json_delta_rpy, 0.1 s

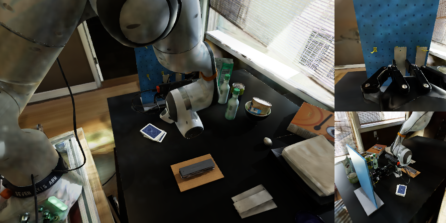R 535 259 152, 25 97 -2, 97 -25 0, 31. Camera 160 -400 626, 37 66 -65, 86 -51 -2

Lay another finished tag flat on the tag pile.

{"arm": {"position": {"x": -0.7, "y": -2.2, "z": 1.1}, "grip": 0.24}}
